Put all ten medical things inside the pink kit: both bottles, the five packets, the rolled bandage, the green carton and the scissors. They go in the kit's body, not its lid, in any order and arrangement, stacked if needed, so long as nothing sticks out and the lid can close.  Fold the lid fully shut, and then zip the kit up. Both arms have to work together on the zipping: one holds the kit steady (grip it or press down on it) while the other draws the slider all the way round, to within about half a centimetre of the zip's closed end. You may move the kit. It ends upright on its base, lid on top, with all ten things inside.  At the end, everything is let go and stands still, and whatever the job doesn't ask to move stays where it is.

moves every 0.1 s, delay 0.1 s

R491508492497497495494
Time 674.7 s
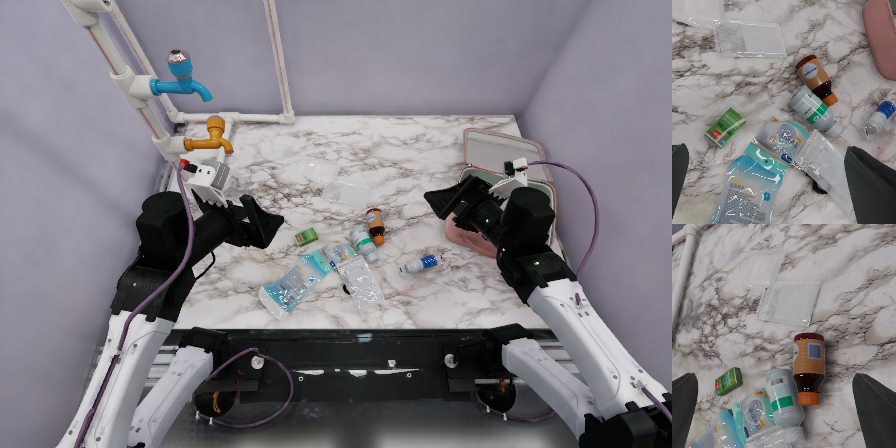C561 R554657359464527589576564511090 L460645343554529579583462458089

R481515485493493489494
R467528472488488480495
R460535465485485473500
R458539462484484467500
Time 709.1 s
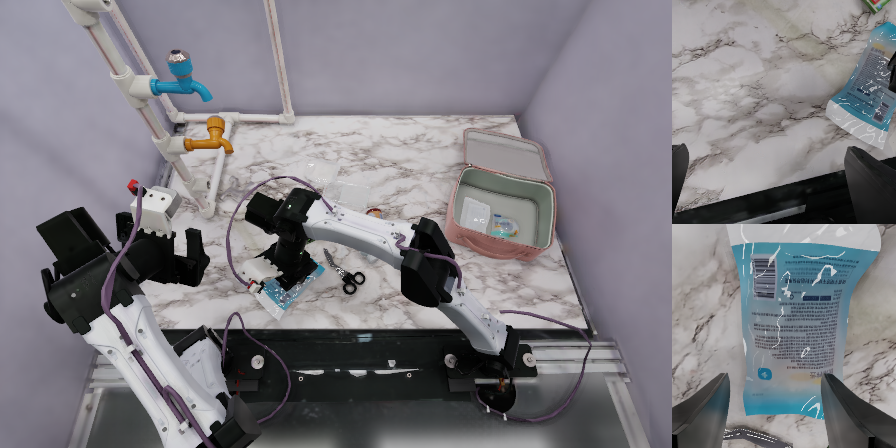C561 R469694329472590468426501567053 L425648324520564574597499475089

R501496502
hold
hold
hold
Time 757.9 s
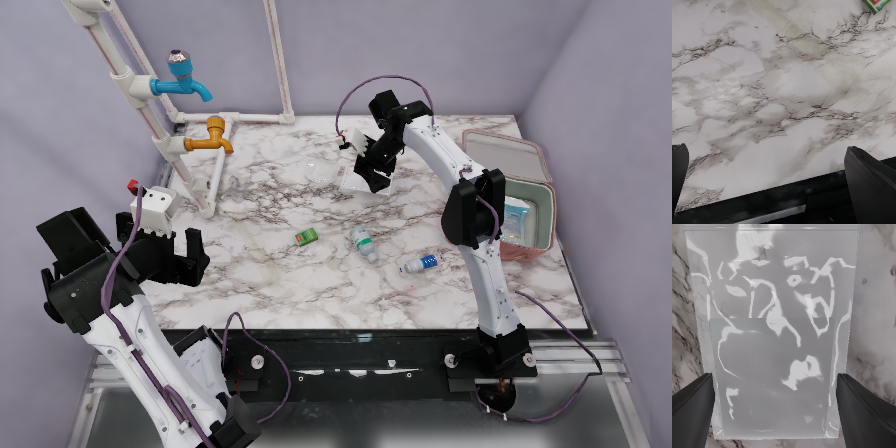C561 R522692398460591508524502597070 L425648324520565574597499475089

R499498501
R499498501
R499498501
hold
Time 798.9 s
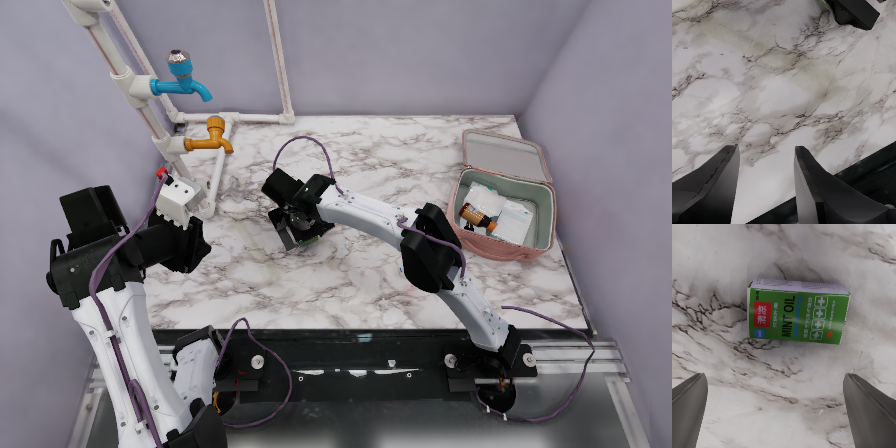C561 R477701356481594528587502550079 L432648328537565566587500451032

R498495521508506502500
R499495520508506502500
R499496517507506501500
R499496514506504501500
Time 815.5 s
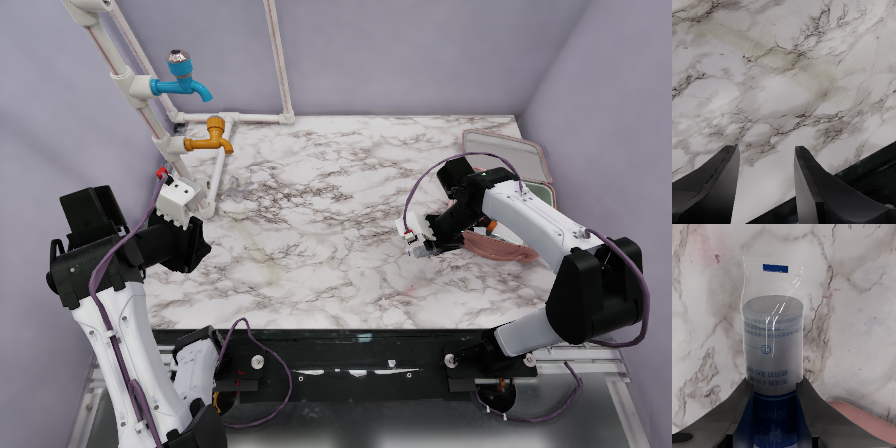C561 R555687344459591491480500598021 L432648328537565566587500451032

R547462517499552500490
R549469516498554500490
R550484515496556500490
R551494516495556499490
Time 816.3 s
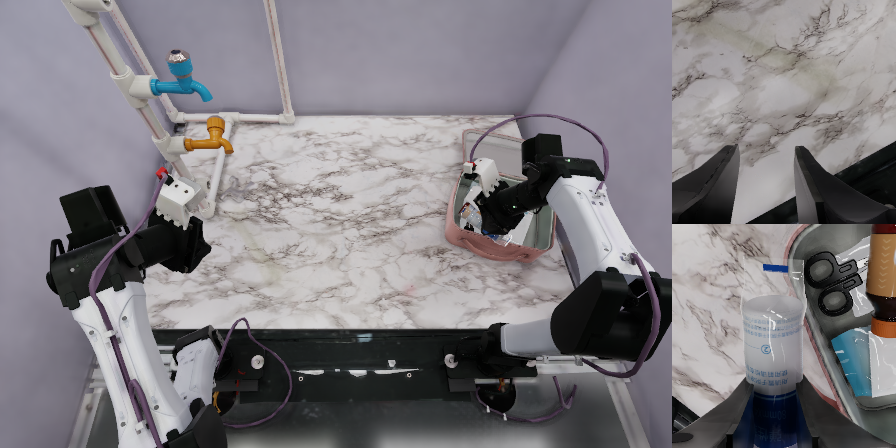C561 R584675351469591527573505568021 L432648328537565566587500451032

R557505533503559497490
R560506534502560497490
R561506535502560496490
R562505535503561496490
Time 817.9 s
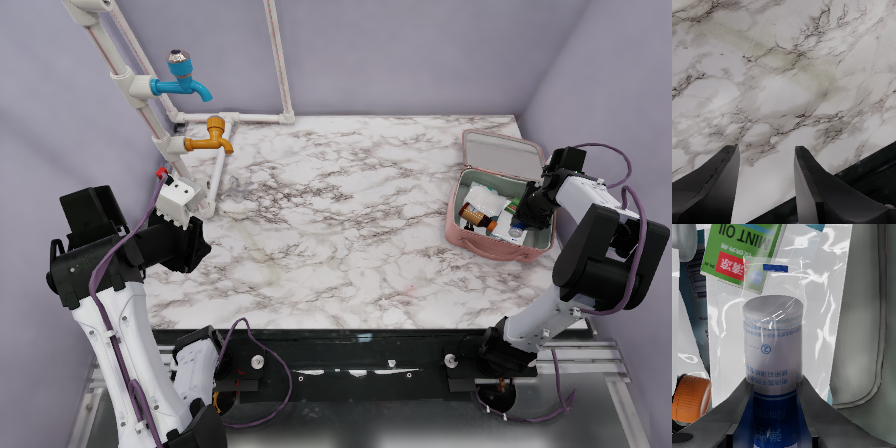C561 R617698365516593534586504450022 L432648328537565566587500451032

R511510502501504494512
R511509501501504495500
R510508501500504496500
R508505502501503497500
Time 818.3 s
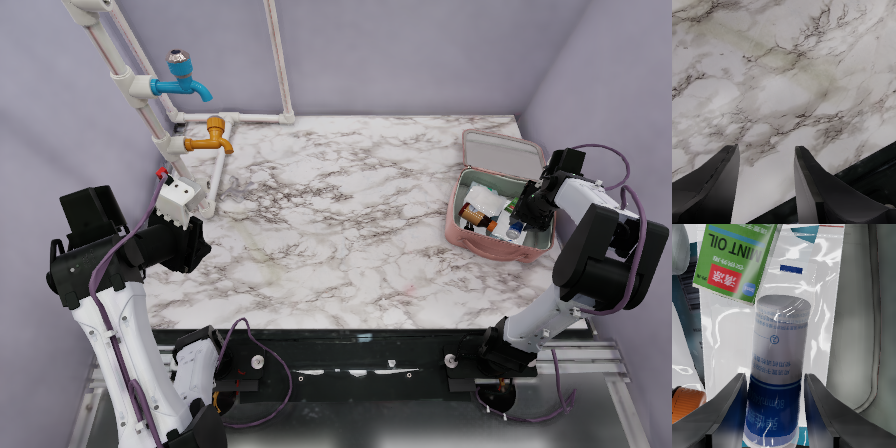C561 R619700366519592535586502448033 L432648328537565566587500451032

R505503502
R502502501
hold
hold
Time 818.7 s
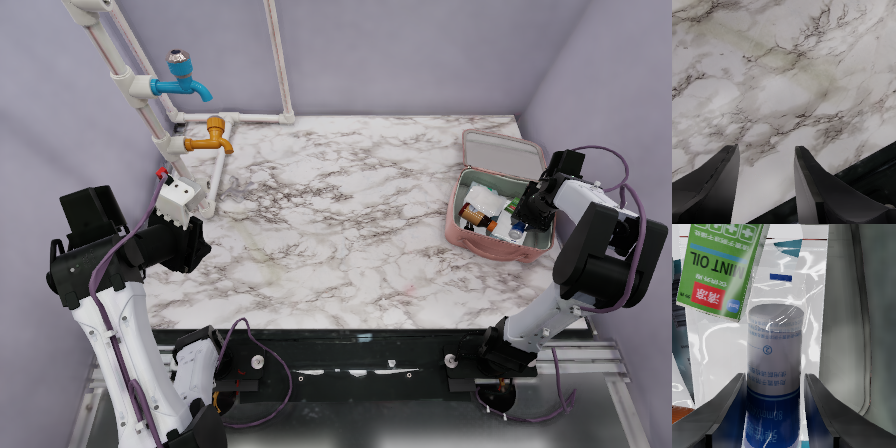C561 R620701366522591536584501446033 L432648328537565566587500451032

R498500499
R498500499
R498500499
R498500499
R498500499
R498500499
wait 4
R498484499
R499467499
R498443500
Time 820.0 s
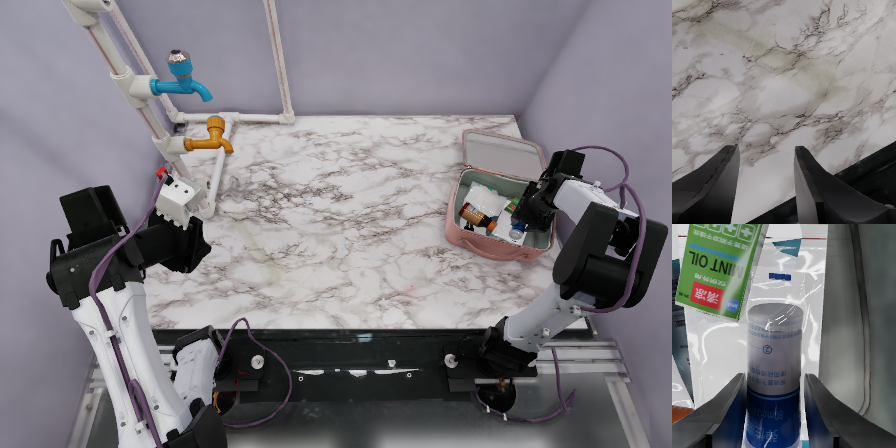C561 R620701366521592534584500446033 L432648328537565566587500451032

R499420504
R475428510498496501512
R450447512493493504512
R425477513485490507509
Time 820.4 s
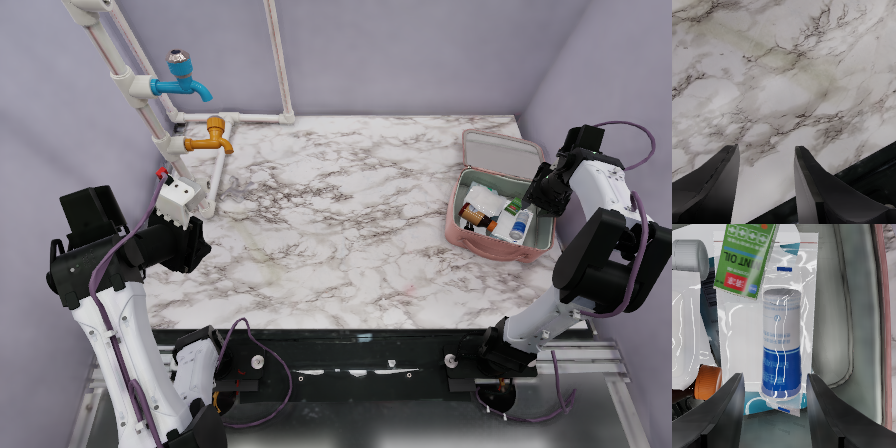C561 R619683370521591535585501447040 L432648328537565566587500451032

R413501512479489509500
R417513510477491508500
R423513510478493507500
R438505508483495506500
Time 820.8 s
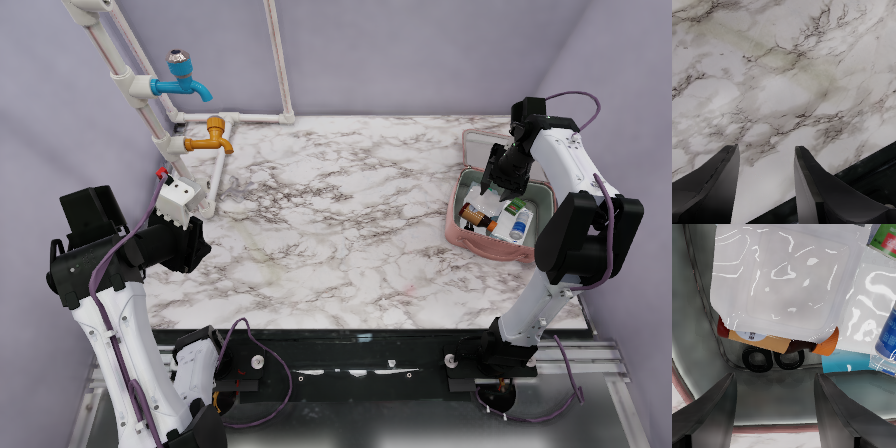C561 R593682378509597522592501461045 L432648328537565566587500451032

R451499506487497505500
R472496499491499503500
R486494494494500502500
R496494493496501501500
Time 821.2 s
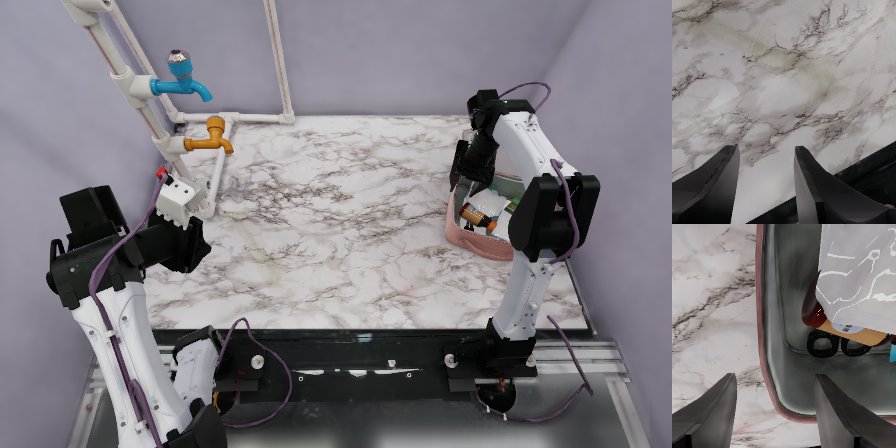C561 R578684382505599512594500466045 L432648328537565566587500451032

R498494495
R498494498
R498494500
R499495500
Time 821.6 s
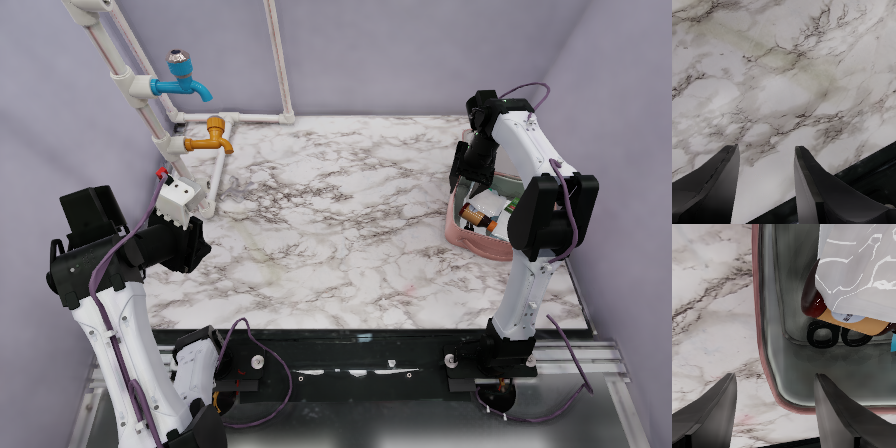C561 R578683380505599509594499465045 L432648328537565566587500451032

R499497500
hold
hold
hold
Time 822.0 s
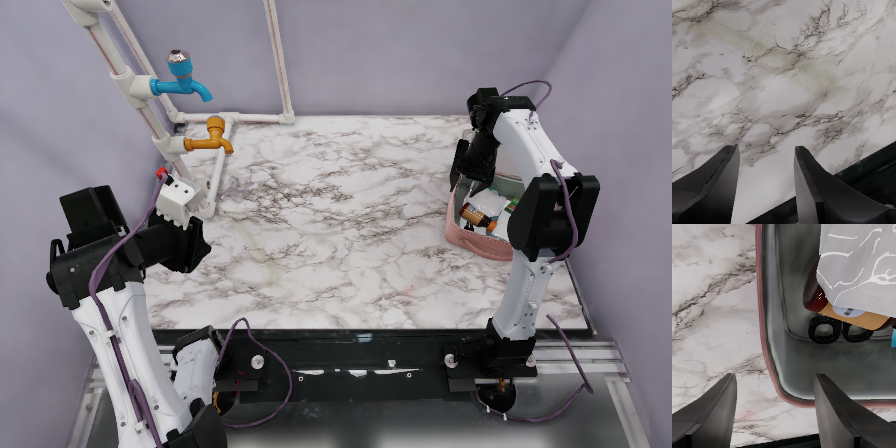C561 R577682380504599509594500465045 L432648328537565566587500451032

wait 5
R499513499
R498526497501499500500
R498536495
R498536498
R498519505505499501500
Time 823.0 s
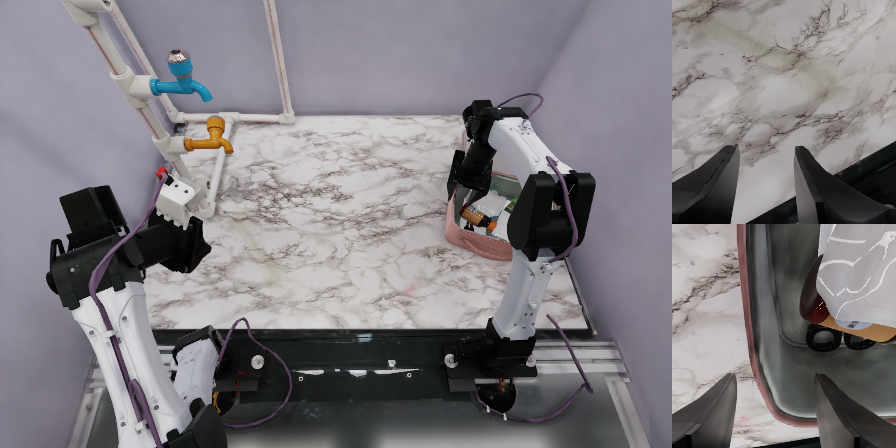C561 R577690377504600504594498465045 L432648328537565566587500451032

R498507509506499501500
R498501507505499500460
R498500503503499500460
R499500501502499500467
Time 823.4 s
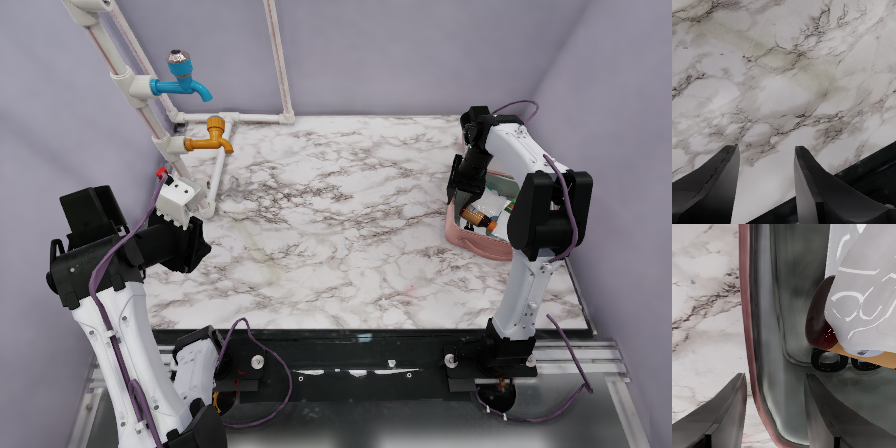C561 R577693379504600507594499465020 L432648328537565566587500451032

R499500501502499500494
R499500501502499500494
R499500501502499500494
hold
hold
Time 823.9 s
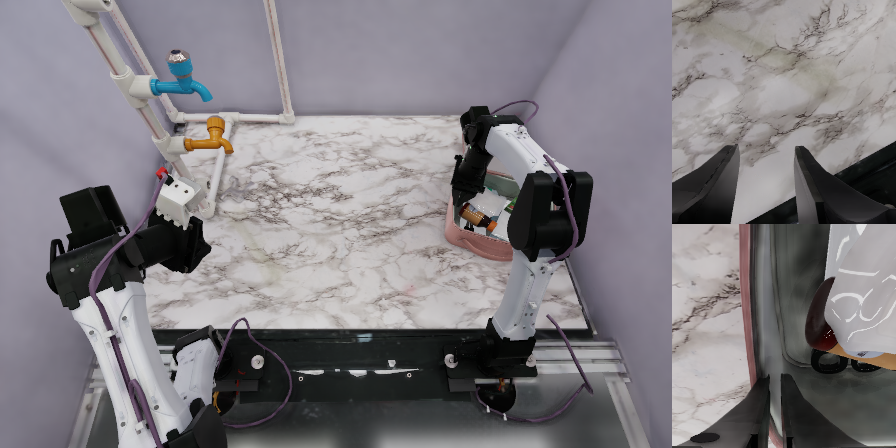C561 R577693379504600507594499465007 L432648328537565566587500451032

hold
hold
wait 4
R488500492500494500494
R477500484500489500494
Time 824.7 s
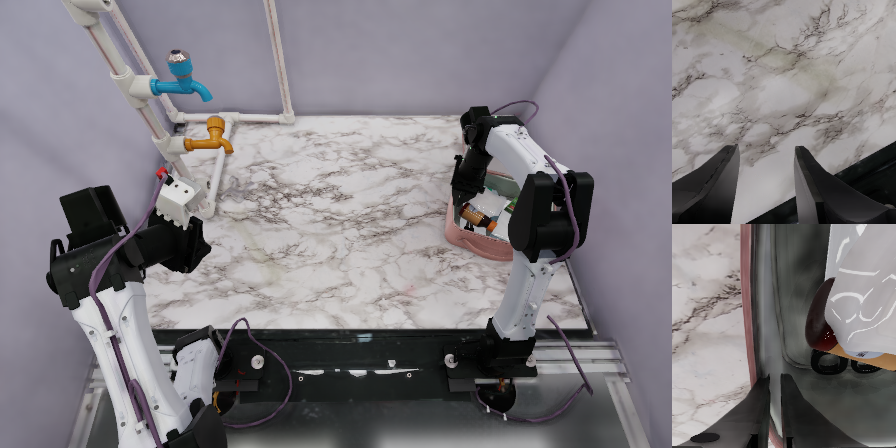C561 R577693379504600508594499465007 L432648328537565566587500451032

R465500475499483500494
R456501467497479501494
R455501463495476501494
R458501460495475501494
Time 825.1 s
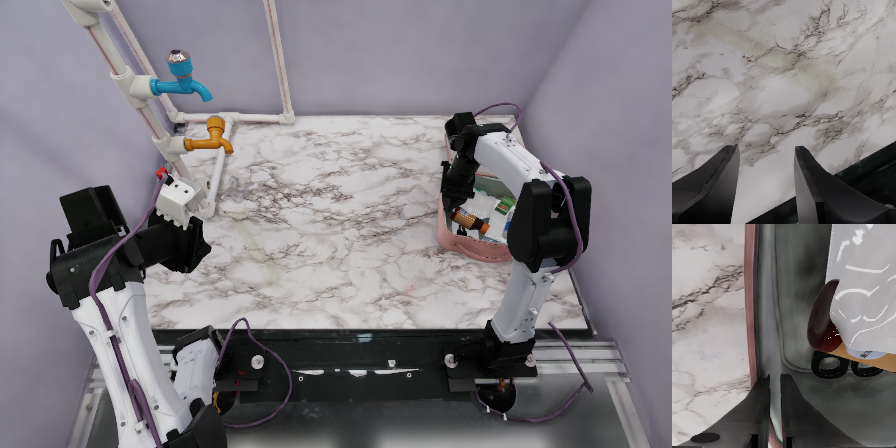C561 R568693374504599512598499479007 L432648328537565566587500451032

R461500458494474501494
R464500456494472501494
R466500453493469500494
R469500451493467500494
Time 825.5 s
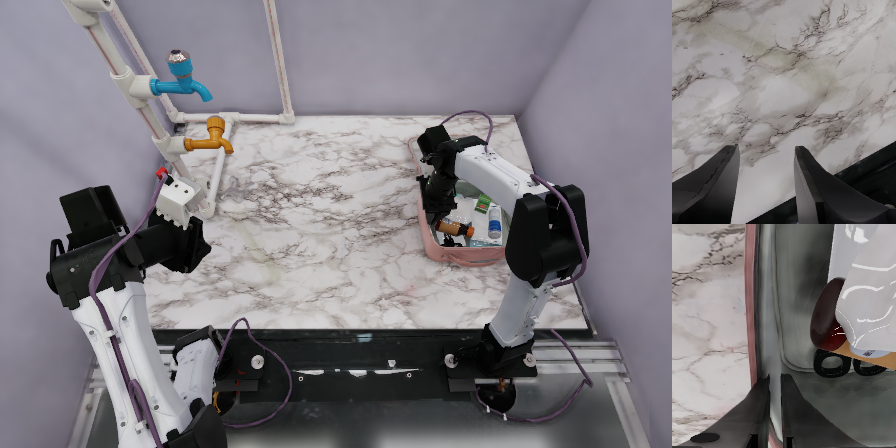C561 R556694364501599512600498504007 L432648328537565566587500451032

R474500451493464499494
R479500451493463499494
R487500453493461498494
R493500456493461498494
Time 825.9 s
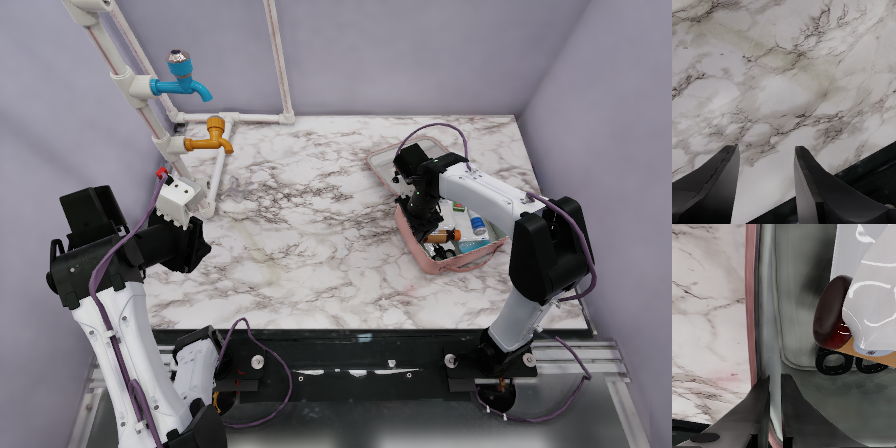C561 R547694352498600510593498537007 L432648328537565566587500451032

R500499460494460497494
R504499463494460497494
R509499466494459497494
R513499470494458496494
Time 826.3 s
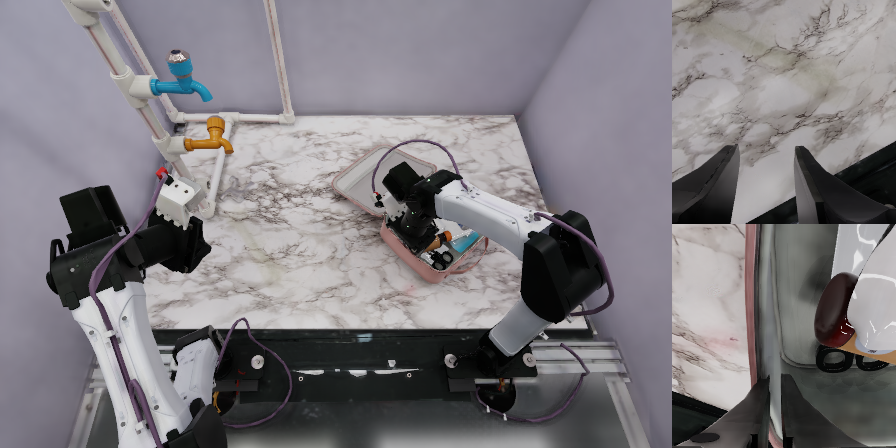C561 R545694342497600507575498566007 L432648328537565566587500451032

R517499475495458496494
R519499478495457495494
R522499482496457495494
R524499485496456494494
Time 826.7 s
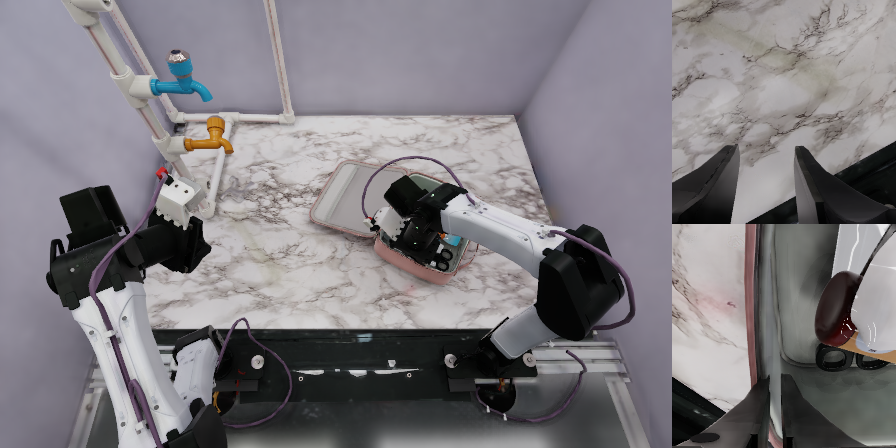C561 R548694336495600505547498588007 L432648328537565566587500451032

R527499490496456494494
R528499493496455493494
R529498499497456493494
R530498503497456493494
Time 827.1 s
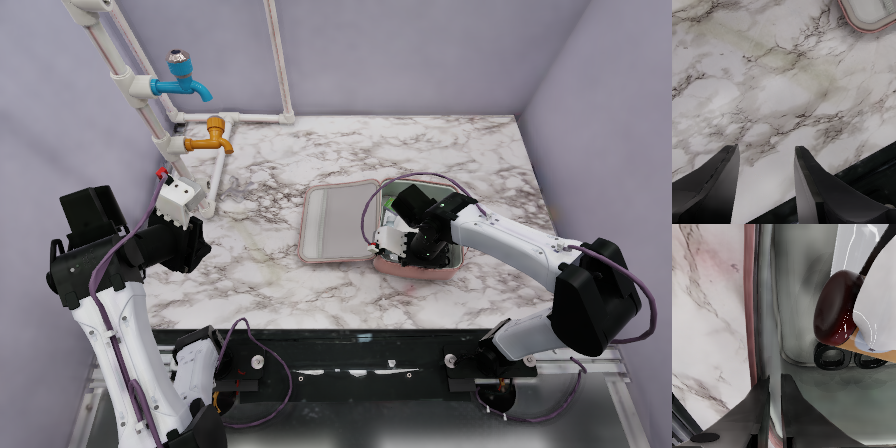C561 R552694334494600503510497599007 L432648328537565566587500451032

R530498507498456493494
R529498510498456493494
R526498510498458493494
R523498511498461493494
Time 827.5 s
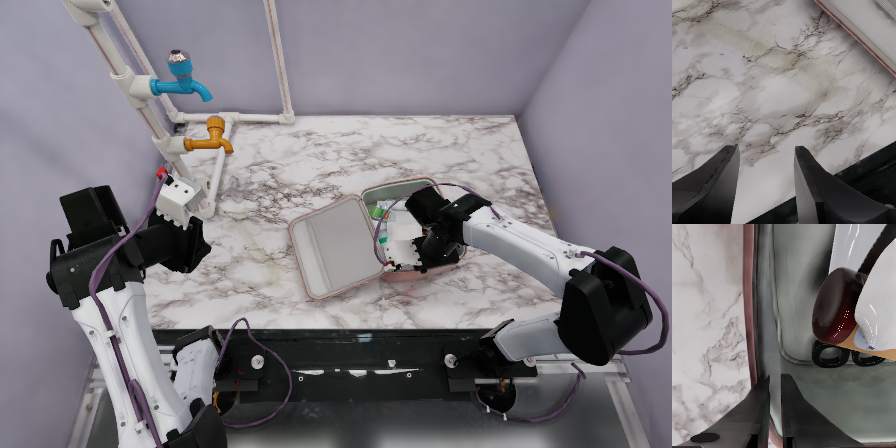C561 R558694337495600502474497597007 L432648328537565566587500451032

R518498507498471494494
R514498503498480494494
R511498499498488495494
R510498497498493495494
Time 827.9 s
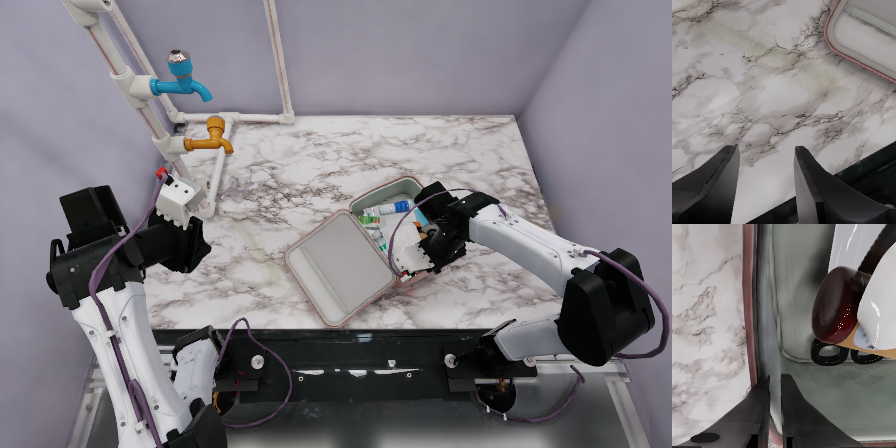C561 R560694340496600502451497587007 L432648328537565566587500451032

R510498497498496495534
R510498497498497495534
R509498497498498496530
R506499496498500498500
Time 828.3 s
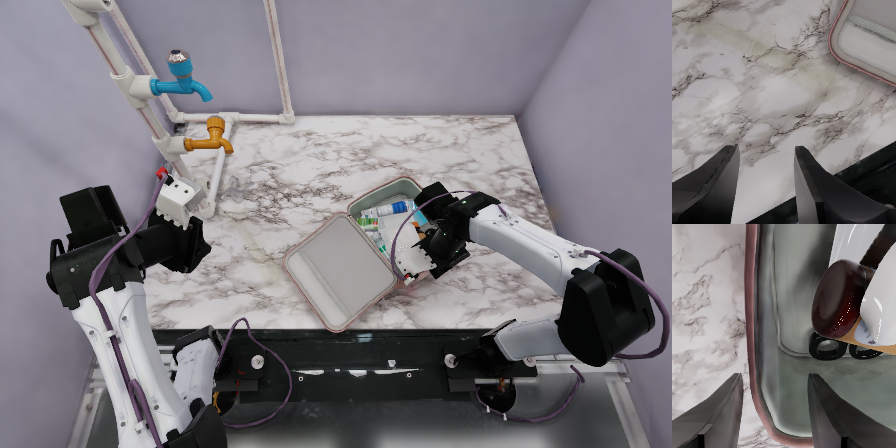C561 R561694341499600503446497584039 L432648328537565566587500451032

R504499495497501499500
R502499495
R500499496
R498483497
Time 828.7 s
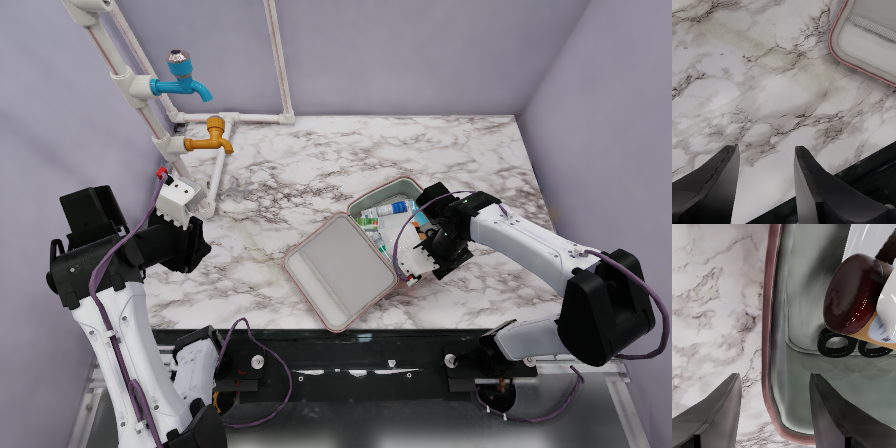C561 R563694340500600501446500584040 L432648328537565566587500451032

R496467498501502501500
R475459488509505507518
R457458476516508513518
R439471459521510518514
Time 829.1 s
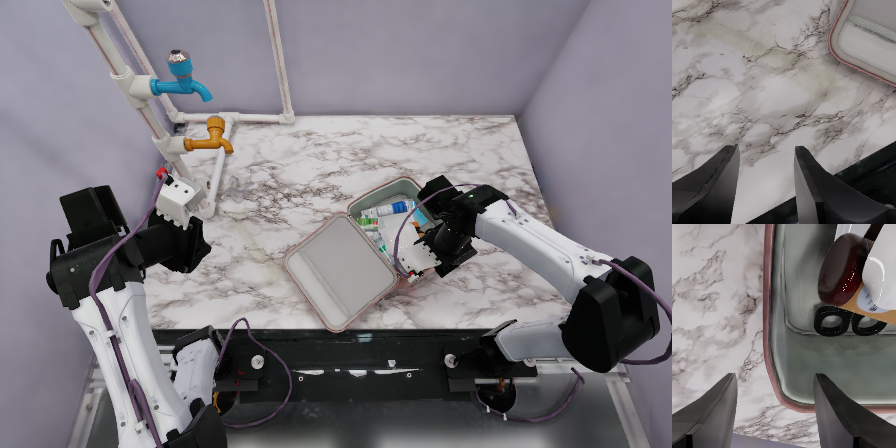C561 R560685339498600505446495584051 L432648328537565566587500451032

R432483453522515521500
R435500455525519523500 L512506501503504497540
R434508464529522526500 L524513503506508494540
R440514472534522529500 L543523505511514490540
